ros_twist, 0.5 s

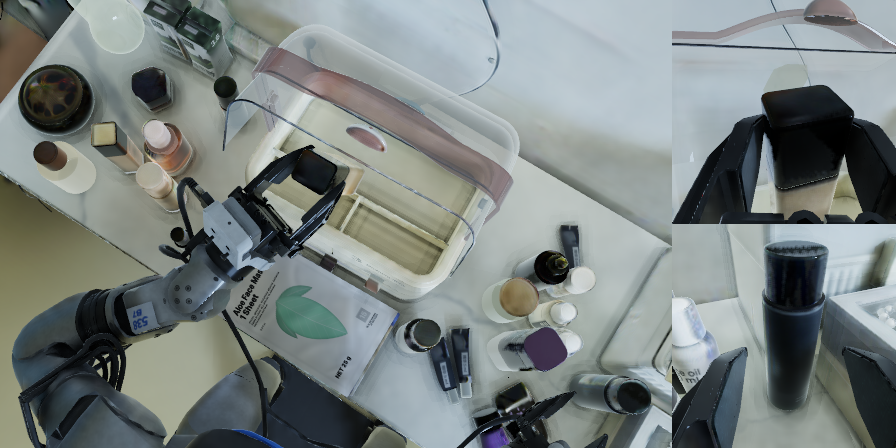R 261 -252 100, 91 -38 -15, -39 -92 1, 53. L 301 124 275, 92 -27 29, -28 -96 0, 42. Camera 164 17 863, 17 11 -98, 54 -84 0

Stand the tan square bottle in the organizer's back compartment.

right_twist: {linear: {x: 0.000, y: 0.000, z: 0.000}, angular: {x: 0.00, y: 0.00, z: 0.00}}
right_gripper: {position: 0.054}
left_twist: {linear: {x: 0.126, y: -0.113, z: -0.057}, angular: {x: 0.09, y: 0.34, z: -0.01}}
left_gripper: {position: 0.028}
